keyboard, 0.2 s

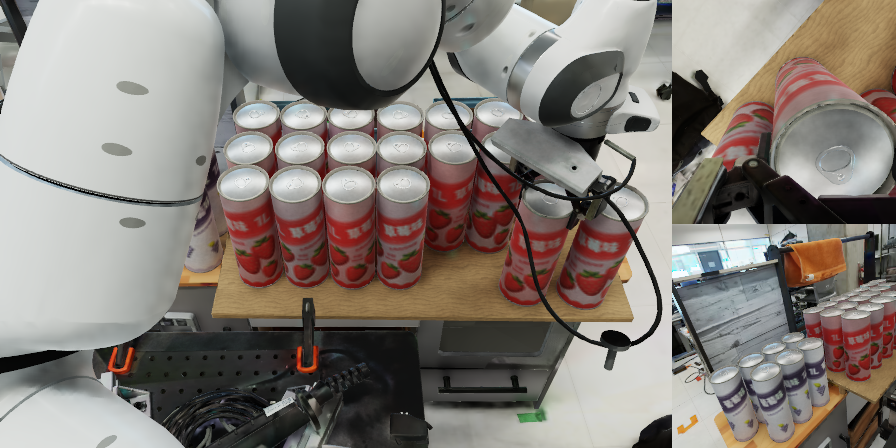R 288 658 602, -1 100 -1, -68 0 73, 79. Camera 908, -3 75 67, 100 4 0

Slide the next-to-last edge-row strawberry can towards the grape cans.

> x8
